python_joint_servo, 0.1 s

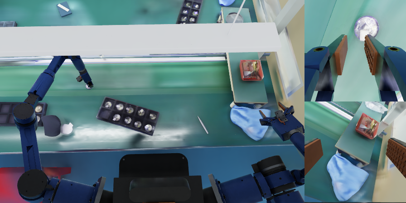R joints 85 -89 -152 76 116 -35, 324 -506 358, 80 3 -60, 30 -89 35, 75. L joints 8 59 -34 73 -77 48, 612 377 56, 0 0 -100, 89 47 0, 23. Camera -14 21 1295, 38 -1 -93, -2 -100 0
right.servo_j([1.483, -1.547, -2.655, 1.324, 2.031, -0.608])
right.gripper.move(0.075)
left.servo_j([0.140, 1.027, -0.596, 1.276, -1.348, 0.839])
left.gripper.move(0.023)

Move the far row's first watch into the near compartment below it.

left.servo_j([0.128, 1.002, -0.707, 1.303, -1.339, 0.671])
left.gripper.move(0.025)
